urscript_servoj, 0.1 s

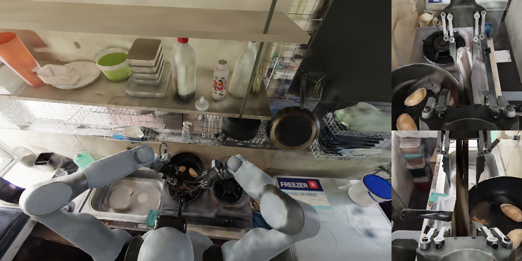R joints -78 -70 37 113 106 13 -58, 366 -55 477, -2 66 -75, 100 3 -1, 37. L joints 78 57 -55 -113 -98 14 48, 368 23 504, 1 -58 -81, -100 -2 0, 52. Camera -56 -66 1383, 68 4 -73, 8 -100 2
servoj([-1.3566, -1.2187, 0.6391, 1.9667, 1.8425, 0.2309, -1.0047]) # right
rq_move(149) # right
servoj([1.3692, 1.0034, -0.9648, -1.9787, -1.7095, 0.2492, 0.8294]) # left
rq_move(107) # left

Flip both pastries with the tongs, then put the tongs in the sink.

rq_move(255) # right
servoj([1.3838, 1.0054, -0.9685, -1.9886, -1.7166, 0.2427, 0.8064]) # left
rq_move(114) # left
